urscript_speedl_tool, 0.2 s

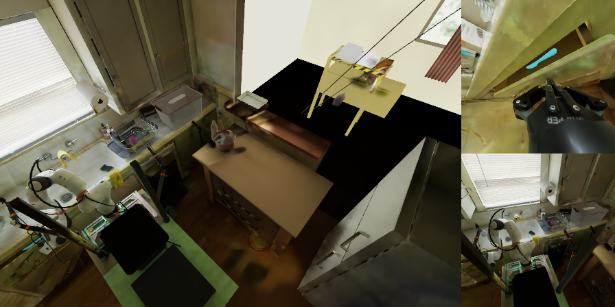R -1477 1766 532, -79 60 9, 57 67 47, 1. Camera 1649, 0 77 64, 100 0 0

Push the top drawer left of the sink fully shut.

speedl(in_tool([0.047, -0.010, 0.046, -0.01, 0.08, -0.18]), a=5)
rq_move(254)
